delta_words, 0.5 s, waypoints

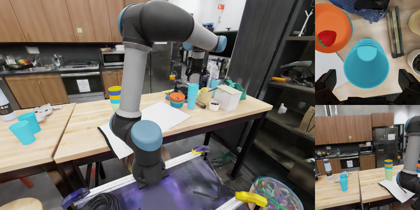R 270 288 907, 0 100 0, 98 0 18, 85. Camera 520, 0 48 88, 100 0 0

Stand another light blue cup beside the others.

R left 2 down 35 near 1 open 1
